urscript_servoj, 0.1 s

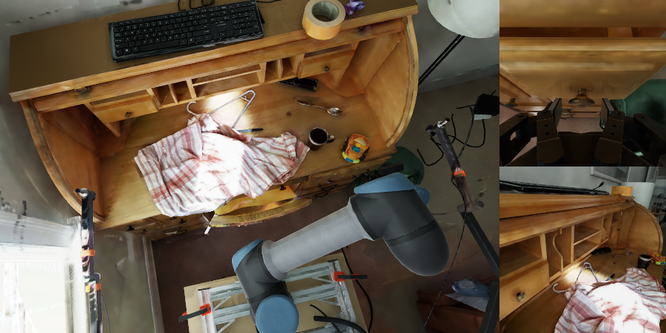R joints -261 -36 100 -160 -55 -79, 373 -585 75, 57 0 -82, 0 -100 -1, 48. Camera 153 36 1260, 32 -9 -94, -26 -96 0
servoj([-4.5512, -0.6238, 1.7398, -2.7965, -0.9662, -1.3707])
rq_move(111)

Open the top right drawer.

servoj([-4.5398, -0.6088, 1.7300, -2.8117, -0.9736, -1.3581])
rq_move(135)
